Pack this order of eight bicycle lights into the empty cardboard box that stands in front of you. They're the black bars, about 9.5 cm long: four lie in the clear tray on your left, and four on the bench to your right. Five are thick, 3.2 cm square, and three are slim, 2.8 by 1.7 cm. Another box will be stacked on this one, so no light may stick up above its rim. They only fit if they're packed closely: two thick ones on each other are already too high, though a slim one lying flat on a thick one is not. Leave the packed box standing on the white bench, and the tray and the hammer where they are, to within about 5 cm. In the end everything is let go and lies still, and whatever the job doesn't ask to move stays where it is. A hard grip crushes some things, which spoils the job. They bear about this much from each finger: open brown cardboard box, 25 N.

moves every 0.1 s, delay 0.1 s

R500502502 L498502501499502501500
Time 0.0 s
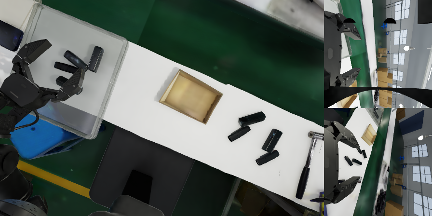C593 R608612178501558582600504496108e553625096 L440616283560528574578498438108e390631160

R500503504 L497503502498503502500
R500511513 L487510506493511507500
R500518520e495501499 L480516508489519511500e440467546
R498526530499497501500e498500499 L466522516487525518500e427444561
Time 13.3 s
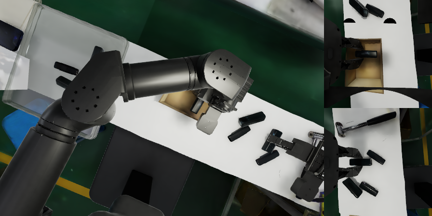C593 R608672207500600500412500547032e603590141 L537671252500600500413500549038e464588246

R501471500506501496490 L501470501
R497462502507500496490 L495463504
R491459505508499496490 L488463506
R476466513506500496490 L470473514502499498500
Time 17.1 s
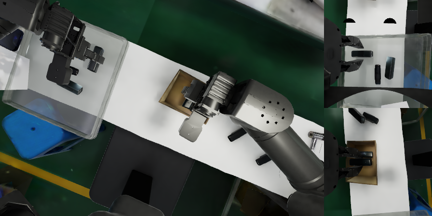C593 R526663251500600499413500548032e583590188 L435665288501600501407500537048e385574248

R502512501 L499507498
R501509501 L500504499499499500460
R499507500 L500503499499500500460
R502504498 L500503498500500500461
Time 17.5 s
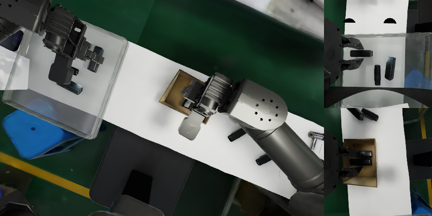C593 R526667251500600499413501549032e583588189 L434667288501600501407500536035e385575248

R506503496 L500502498500500500469
R513502493e511492493 L500502498499500500469
R518501490e514491489 L500503498499500500469
R522499489 L500502498
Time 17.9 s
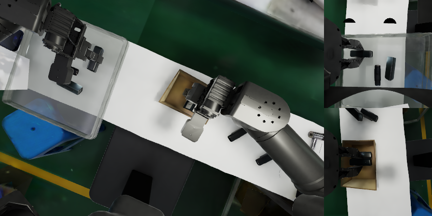C593 R529668249500600499412500548032e585588187 L434667288501600501407501536032e385575248

R521500489 L500502498
R515501492 L499502498
R511501495 L500502498
R504500498 L500502498
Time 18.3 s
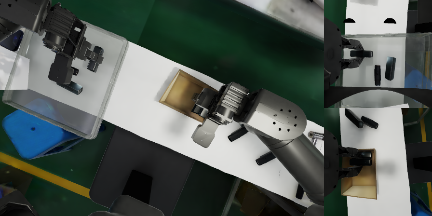C593 R536668246500600499413501548032e589586182 L434667288501600501407501536032e385575248

R501500500 L500502498
L500502498
R499500501 L500502498
R499500501501500500514 L499502498
R499500501501500500507 L500502498
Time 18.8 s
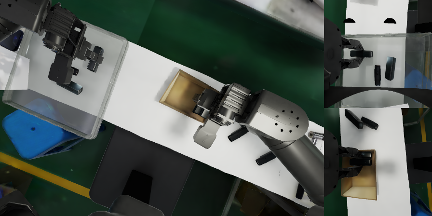C593 R536668245500600499412501548032e590586182 L434667288501600501407501536032e385575248

R499500500500499500506 L500502498
L500502498
L500502498
L500502498
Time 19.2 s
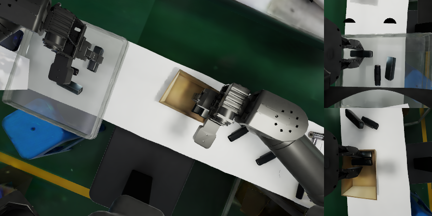C593 R536668246500600500412500548039e590586182 L434667288501600501407501536032e385575248

L500502498
L499502498
L500502498
L500502498
L500502498
L500502498
L500502498
L500502498
L500502498
L500502498
L500502498
L500502498
L499502498
R500497500 L500499498501500500490
R500494500 L500496498
R502482500500501500500 L502484498504501498490
R504472500 L503471500508500497490
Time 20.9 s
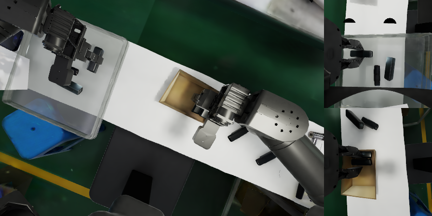C593 R536666245500600499412501548039e590585181 L434666287501600502407500536032e383574247

R518468499501507500500 L519464497509501496490
R530471495501512500500 L533465492508502496490
R549483490501518500500 L549476484504503498490
R559494487501522500500 L558486480501503500490
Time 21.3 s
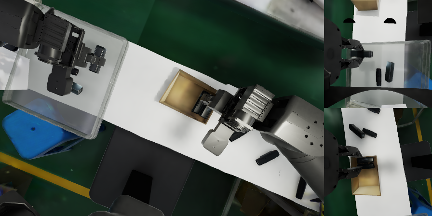C593 R542657244500600499416501555039e594581177 L440655285505599511407501537032e378572243

R568504483500525499500 L566494476499504500490
R568508481500525500500 L564497476498503501490
R568510481500525500518 L564499475497503502490
R568511481500526500518 L564500475497504502490e555493522
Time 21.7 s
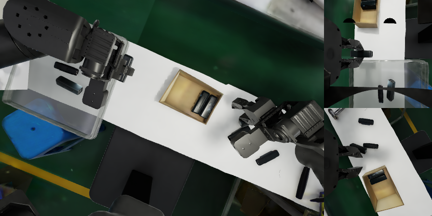C593 R570657237500600500442500581040e604578159 L469652275505599509408501540032e394571252

R559511483500523500514 L563500477497503502490e558492518
R552511485500519500505 L563498480498503502490
R532509491500512500500 L563498480498503502490
R519508494499507500500 L563499478497502501490
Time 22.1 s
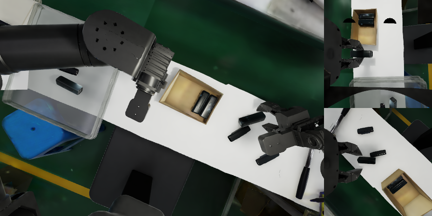C593 R591661231500600500467500594056e606577147 L495652265502600504411500545032e418570259

R506505498 L557498481498502501490
R503502499 L550498484498501501490
L532498491
L518499496e519497496
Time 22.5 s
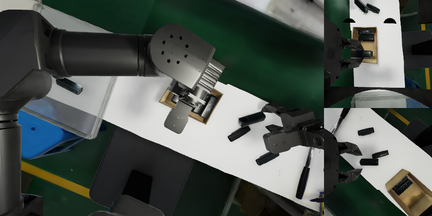C593 R594662230500600499471501596056e606577146 L516652256501600500412501547032e439571258

L506499500e508496498
L502498501
L500497502
L501497502
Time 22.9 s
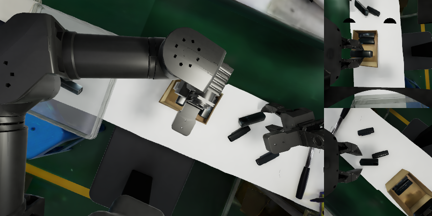C593 R594662230500600499471501596056e606577146 L519652255501600500412501547032e443571258

L501497502
L500498501
hold
hold
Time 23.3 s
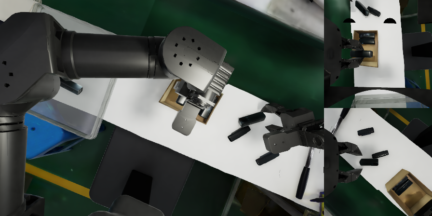C593 R594662230500600499471501596056e606577146 L519652256501600500412501547032e442571258

hold
R497503499 L499503500500501501490
R493507498 L497505500500502500490
R486514495 L497516499
R481520493 L498527499
R486519493 L498534497
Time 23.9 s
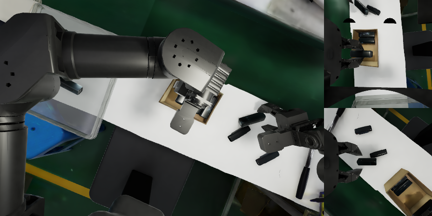C593 R592665230500600500472500596056e606577146 L519654256501600501412501548032e442571258

R492514496 L499535498
R498511499 L499528498
R499512500 L499520498
R500510499 L500512499
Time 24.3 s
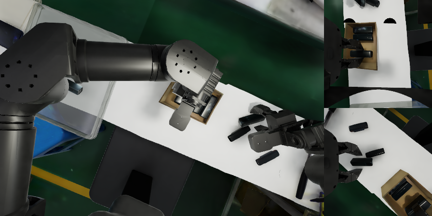C593 R588671229500600499471500596056e606579146 L518667256501600501412501548032e444577257

R499507499 L500510499
R499503502 L500509499
R497502506 L499508498
R496501510 L499505498
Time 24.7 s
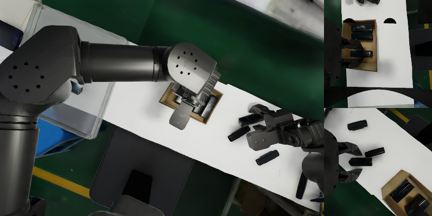C593 R588673229500600499471501596056e606580147 L518670256501600500412501548032e445579256

R496500512 L500503499
R498499509 L500503499500500500514
R499499504 L500503499500501500507e501507499
R500499501500500499460 L500502499500501501506e501507499
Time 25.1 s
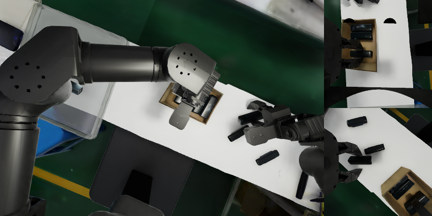C593 R586674232500600499471501596056e605581151 L518670256501600500412501548032e445579256

R500499501500500499460 L500501498
R499499501501499500460
R499499501501499500462
R501499501500500500462
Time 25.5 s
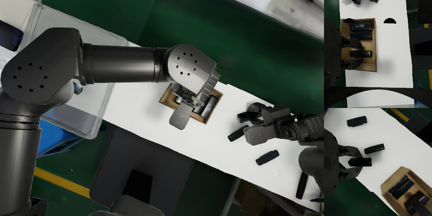C593 R586674232500600499471501596039e605581151 L518671256500600500413500548038e445581256

R501499500500500500462
hold
hold
hold
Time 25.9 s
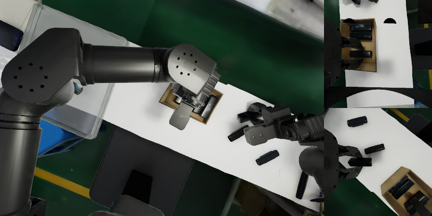C593 R586674233500600499471501596039e605581151 L518671255500600500413500549038e445581256

hold
R500500500500500500516 L500498501
R500500500500500500516 L500495501
R500500500500500500514 L500482500
R500500500500500500506 L501470500
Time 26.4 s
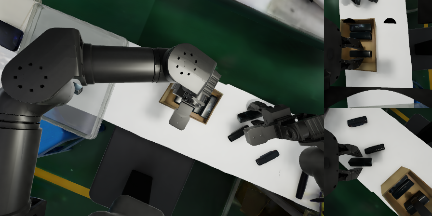C593 R586674233500600499471501596050e605581150 L518670255500600500413500549038e444580256

R502500495 L495463503500496499500
R503500490 L486463503500493499500
R503501489 L467473505500487499500
R502502491 L453482504500482499500
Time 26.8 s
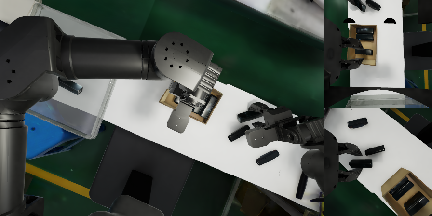C593 R587673231500600500471500596053e605581149 L513657256500600500409500542038e436575258

R501502494499500500460 L438492504500477500500
R501502496499500500460 L434496503500475500500
R500502497499500500460 L431499503499475500518
R500502498499500500463 L431500503499475500518
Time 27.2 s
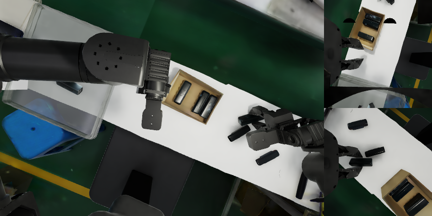C593 R588673230500600500471500596038e606580147 L489654259500600500400500509040e408573257

R500502498500500500463 L431500504500474500514e431493471
R500502498500500500463 L432499504500474500506e435493464
R500502498 L432499503500474500500
R500502498 L433500503499474499500
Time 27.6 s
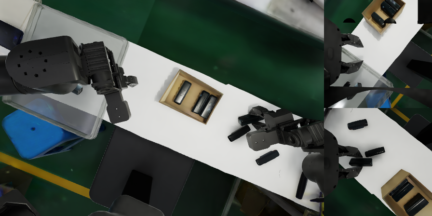C593 R588673229500600500471500596038e606580147 L460654262500600500404500472056e381572245

R500502498 L433501504499474499500
R500502498 L432502505500473500500
R500502498 L432503505500473500500
R500502498 L433503505500474500500
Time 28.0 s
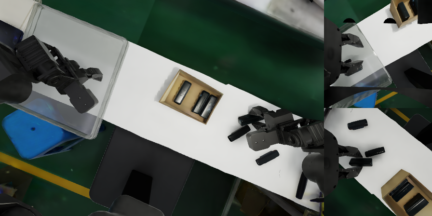C593 R588673229500600500471500596038e606580147 L432654264501600499421500438056e361573224

R500502498 L436503506500475499500
R500502498 L439503506500476499500
R500502498 L456503505500482499500
R500502498 L471503504500488500500
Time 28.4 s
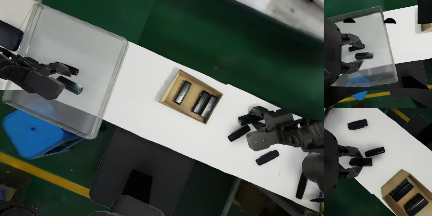C593 R588673229500600500471500596038e606580147 L407656266501600499446500416056e353574206

R500502498 L487502503500494500500
R500502499 L495501501
R500502498 Le500505497
R500502498
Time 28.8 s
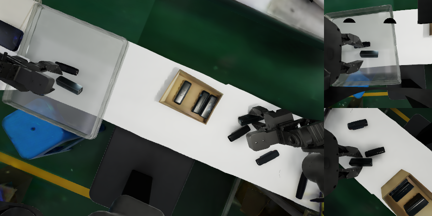C593 R588673229500600500471500596038e606580147 L401657267501600499452500412056e352574202

R500502499
R500502498
R500502498
R500502499
R500502498
R500502498
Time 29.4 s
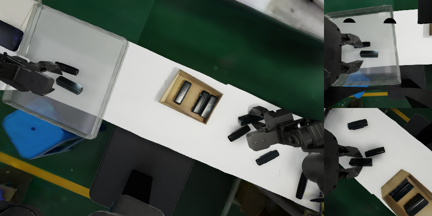C593 R588673229500600500471500596038e606580147 L401657267501600499453500412056e352575202

R500502498
R500502498
R500502498
R500502498
R500502499
R500499498
R500496498
R500484499
R500471502
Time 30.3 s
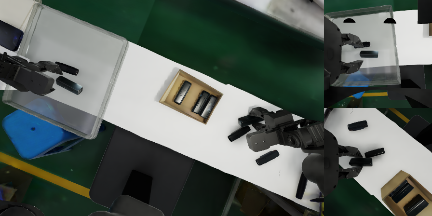C593 R588672228500600499471501596038e606580146 L402657267502600499453500412056e352575202

R496458508502499500490
R491453509502497499490
R474460516502490500490
R460469520502485500490
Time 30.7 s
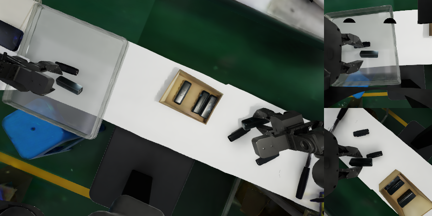C593 R585659228500600498467502594038e606577147 L402657267502600499453500412056e352575202

R443481525502480500490
R436489527502478500490e487514542
R432495527501477501490e482516547
R431498526501477502490
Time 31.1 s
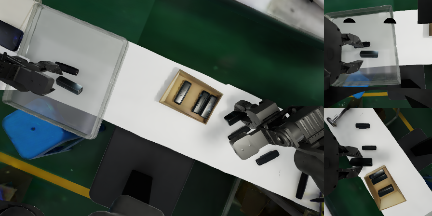C593 R563653237501600498443502582038e603579160 L402657267502600499453500412056e352575202

R434497526501477501490
R435496526501477500490
R444496523501480500490
R453497520501484500490
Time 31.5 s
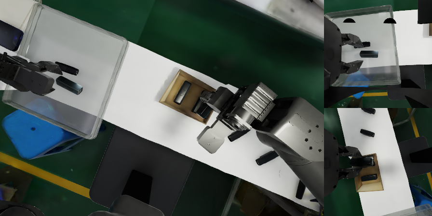C593 R537653246500600498420501560038e593583179 L402657267502600499453500412056e352575202

R472497513501491500490
R485497508501495500490e492486513
R496497505e499486506
R500495504
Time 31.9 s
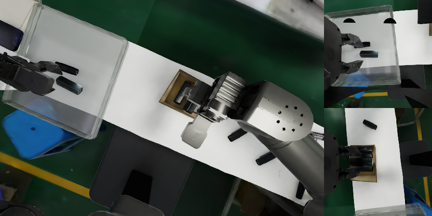C593 R527654249500600498413500550038e586582188 L402657267502600499453500412056e352575202

R500497502
R499497502
R499497502
R499497502
R499497501
R499498501
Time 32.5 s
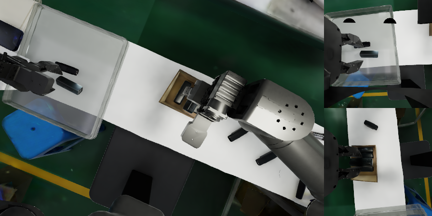C593 R527653250501600499413501549038e586580188 L402657267502600499453500412056e352575202

hold
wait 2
R501503501 L503503498
R502506502500499500490 L506507496
R503516501 L513514492501501501500
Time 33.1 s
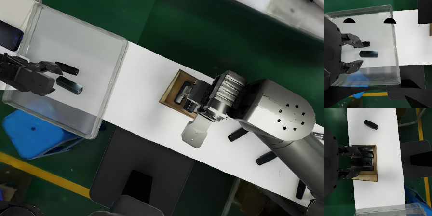C593 R527653251500600500413500549038e586580188 L402657266502600499453500412056e352575202

R502526500e498502501 L518520488
R502527497e498502501 L515518489
R503521498 L507514494
R502515499 L502512498
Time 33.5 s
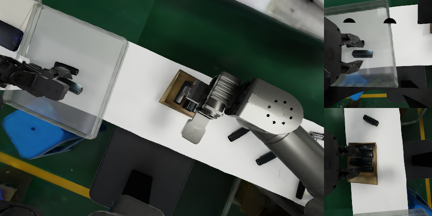C593 R527661251500600500413500549037e585581189 L407663263501600500453501412056e352575204

R501514498 L500512498
R501514498 L499509499
R501515498 L500507500
R500512498 L498504498
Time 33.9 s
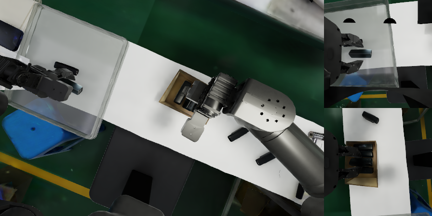C593 R528665251500600500413500549037e585582189 L408667263501600500452501412056e353575205

R500509498 L496503494
R497505501 L496501492
R494504502 L497501491
R487503506 L498501494500500501460
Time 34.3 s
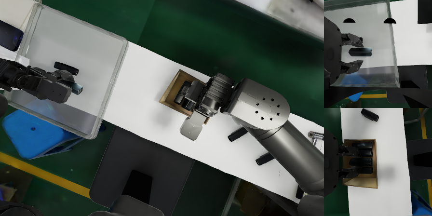C593 R527668252500600500413500549037e583584190 L406668261501600500453501412056e352575203

R483502508 L500501497500500501460
R482502508 L501501499500500500460
R484502507 L501500499500501500461
R490502504 L500500500500501500461
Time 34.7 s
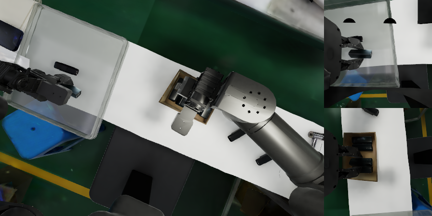C593 R520668255500600500412500548037e579584194 L406668260500600501453500412039e352575202

R495502501 L500500500500500500461
R500502499
R502502498
R502502498500500500514
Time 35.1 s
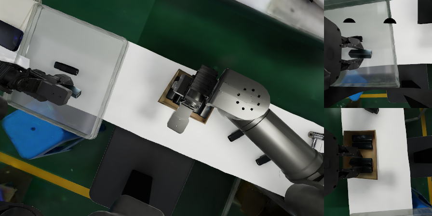C593 R519668256501600500412501548037e577584195 L406668260500600501452500412039e352575202

R502502498500500500507
R501502498500500500506
R502502498
R502502499
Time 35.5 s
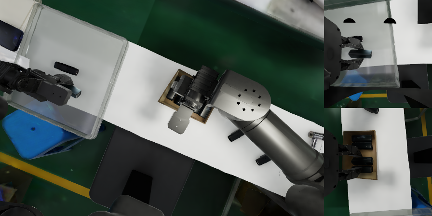C593 R519668256500600500412500548044e577584195 L406668260500600501452500412039e352575202

R502502499
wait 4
R500497500 L500500500500500500515
R500494500 L500500500500500500515
R501482499 L500500499500500500514
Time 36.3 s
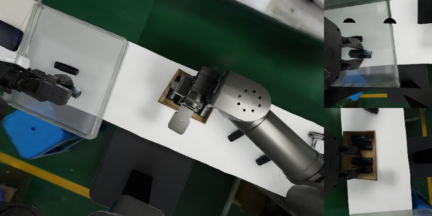C593 R519668255500600500412500548044e578585195 L406668260500600501453500412039e352575202

R502470500 L500500499500500500506
R514466495501503500500 L498500495
R525469488501506500500 L495500491
R542481477500509500500 L495500491
